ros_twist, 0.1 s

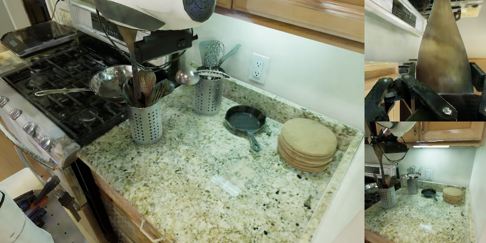R 481 83 477, 27 90 -34, -96 28 -1, 72. Camera 77 -473 706, 55 50 -67, 67 -74 0

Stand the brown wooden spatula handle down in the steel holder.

twist: {linear: {x: 0.001, y: 0.001, z: -0.060}, angular: {x: 0.00, y: 0.00, z: 0.00}}
gripper: {position: 0.032}
